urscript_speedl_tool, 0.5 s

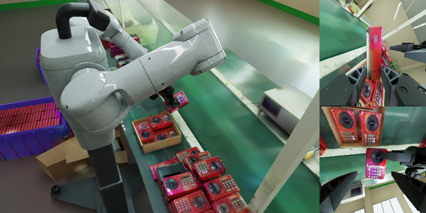R 72 654 804, 38 83 40, -41 -24 88, 89. L 47 727 848, 38 32 -87, -37 -80 -46, 33. Camera 878, 0 67 75, 100 0 0

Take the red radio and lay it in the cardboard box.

speedl(in_tool([0.000, 0.000, 0.000, 0.00, 0.00, 0.00]), a=5) # right
rq_move(0) # right
speedl(in_tool([0.007, 0.001, 0.011, -0.01, 0.05, -0.04]), a=5) # left
rq_move(255) # left
